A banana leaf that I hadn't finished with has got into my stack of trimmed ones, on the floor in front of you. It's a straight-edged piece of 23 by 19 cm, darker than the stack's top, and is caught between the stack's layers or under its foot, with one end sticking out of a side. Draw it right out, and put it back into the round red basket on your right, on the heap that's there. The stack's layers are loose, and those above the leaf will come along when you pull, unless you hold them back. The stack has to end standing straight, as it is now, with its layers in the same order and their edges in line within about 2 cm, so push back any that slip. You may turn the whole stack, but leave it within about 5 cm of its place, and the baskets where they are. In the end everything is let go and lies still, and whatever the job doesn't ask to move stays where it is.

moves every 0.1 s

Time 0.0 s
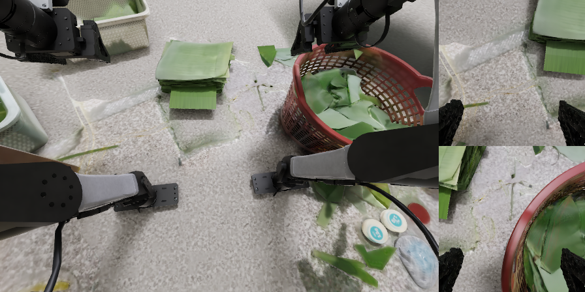C567 R562564343491589545599501516094 L427563326496589546599500510094

R496502500502498499500 L502502502500498499500
R492504499503496498500 L505504504499496497500
R481508498508491495500 L510510508499490493488
R472506497513487492500 L515515512498486490488
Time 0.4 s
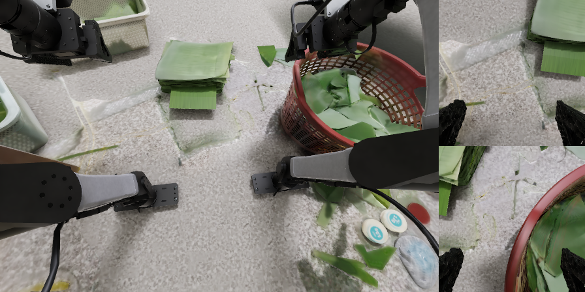C567 R560568343490589544598501519094 L429563327497589545599497513089

R467505497518484490495 L518519516498482488484
R467503501521484489495 L518519520499479487490
R468504505522484489495 L518518521500477486484
R468504508523484489500 L518518522500475486489
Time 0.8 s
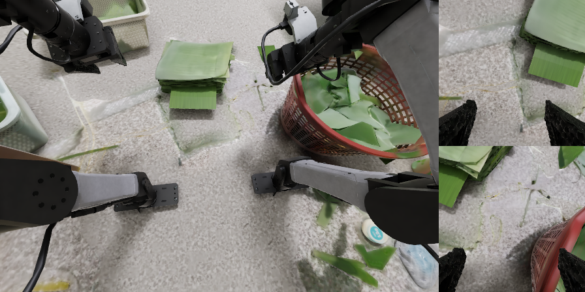C567 R547574338488584552592489539089 L435570330501591541595486527068

R468502509524485489500 L519518522500475486485
R467501509524485490500 L519518523500475486490
R467499509525485490495 L519518523499475486485
R467499509525485491495 L519518523499475486489
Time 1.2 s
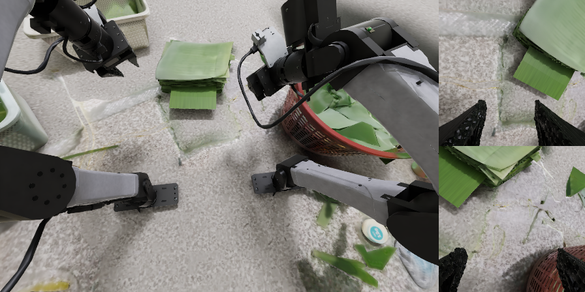C567 R534582337483576563578470556085 L443577336505592540583474549046

R467499509525485491495 L519518522500475486485
R466497509525485492500 L519519521500475485490
R467499510525485492500 L520520522500475485488
R468501510525485493500 L521521523499475485492
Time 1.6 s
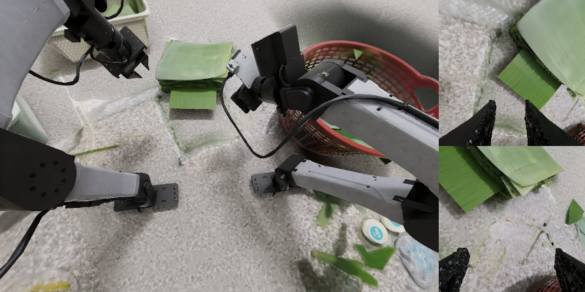C567 R524588336478568570563455563082 L448583341508592539569467565031

R470505511525485493495 L522524524499476485491
R470507512525484494495 L523525523499476484495
R469508513526483495495 L523526523500476484493
R467508514526483495500 L524526523500476484495
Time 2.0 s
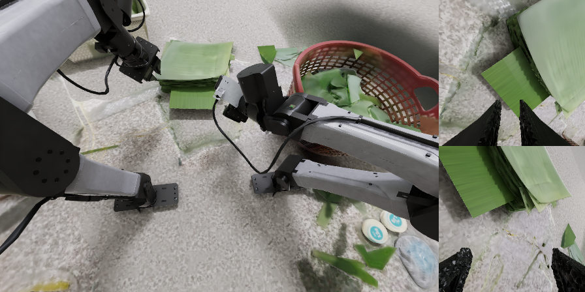C567 R515601336470558576542437565077 L454593347511592538545461580019

R464510514525482495500 L524526523500476484493
R463508514525481496500 L524526524500477484500
R462506513526481497495 L524527524500477483494
R460504511526479498495 L525527524500477483500
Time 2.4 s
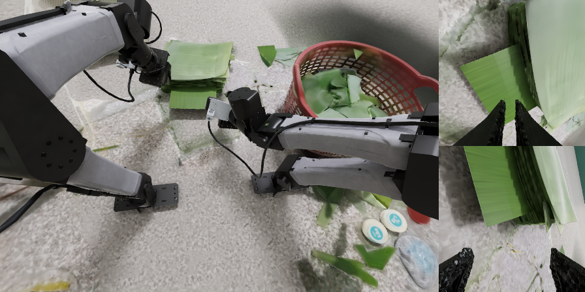C567 R509614338463551578522424561073 L460603352514591540522458588011

R458501509525478499494 L526526523500478483495
R459495508524479501500 L525522521500480484500
R463487507522482504500 L521516518501483486500
R467483505520484505500 L518513515501486488500
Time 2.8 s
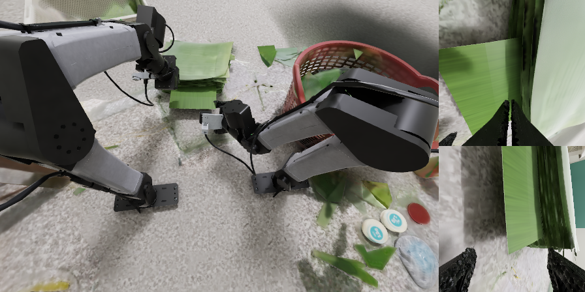C567 R501623339453545576505415553069 L465610357516589542500457590005

R472483504518486506500 L516512512500488489500
R475486502515488505500 L515512510500490490500
R479489501513489504500 L514512508499492492500
R481488500511491504500 L513510506499494493500
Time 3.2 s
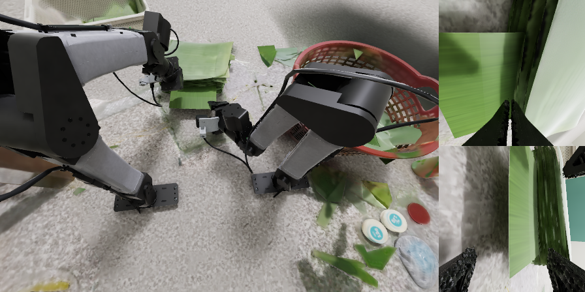C567 R496625340446538575499410545069 L468613360518588545489457589005

R484487500509492504500 L511508505499495494500
R485488500508493504500 L510507504499496494495
R485490500508493503500 L510508503499496494495
R486494500507493503500 L510510502499496495500
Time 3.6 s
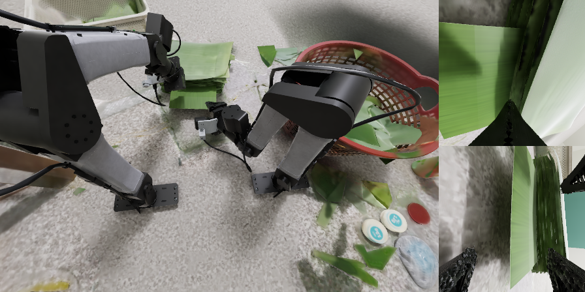C567 R494626340443535574496409541069 L469614361518587546483457588000

R486493500506494503500 L510510501498497495500
R487488501506495504500 L509508501499498496500
R488485501506496505500 L507506501499499497500
R489486502505497505500 L507505500
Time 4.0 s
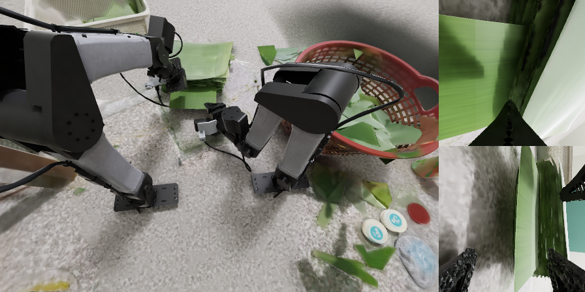C567 R493627340442534574495408539069 L470615362519587546480457588000

R490488501504497505500 L506505499
R490488501503497505500 L506505499
R490488501503497504500 L506505499
R492490501503498504500 L505505499
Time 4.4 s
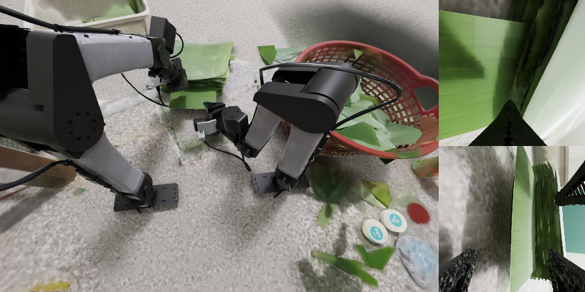C567 R492625340440532573496407537069 L471616362519587546479458588000

R494492501502498503500 L503503499
R496495500 L502501499
R498498500
R499500500
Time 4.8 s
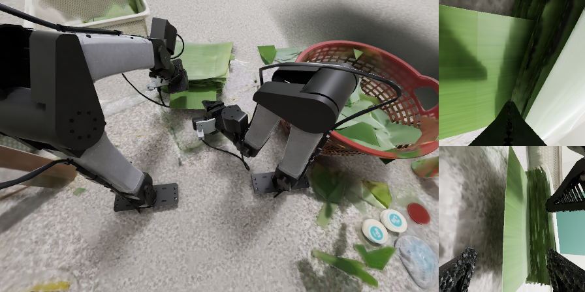C567 R491624340438529573498407536069 L472617362520587546479458588000

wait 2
R499500503 L501501501
R498500506 L501503501
R495501512 L503505503
R494503517 L504507504500501500500
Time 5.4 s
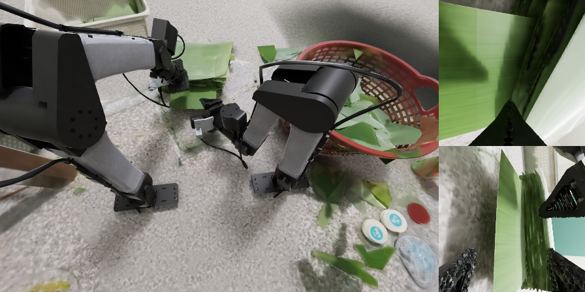C567 R488621342436526573500406534069 L472617362521587545479459589000

R494507520498501498500 L504508505
R497510521497502497500 L504507506
R501514516496502495500 L503504505
R503513513496502495500 L504503506
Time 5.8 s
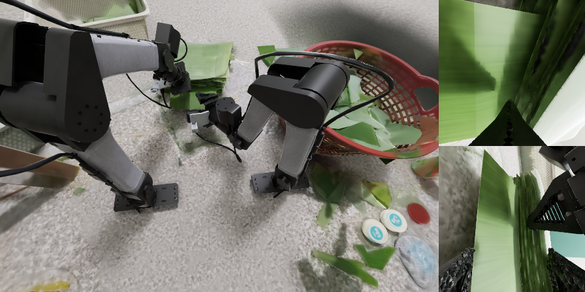C567 R484620347436525573501406533069 L473620363521587544480459589000

R503511511497502496500 L504503507
R505513508496501496480 L504505508
R506513505496501496480 L504505508
R508513504496502496489 L503501508
